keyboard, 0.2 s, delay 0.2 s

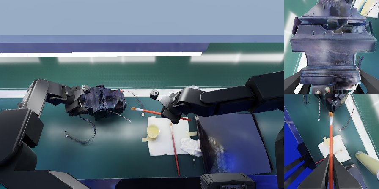R 112 680 271, -32 94 6, 42 8 90, 8. L -236 774 354, 48 87 11, 28 -3 -96, 77. Camera 896, 3 88 47, 100 -4 0

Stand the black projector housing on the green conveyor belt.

R> d45 f13 s4 i2 e1 j2 x8 L> d19 r8 w33 q12 x41
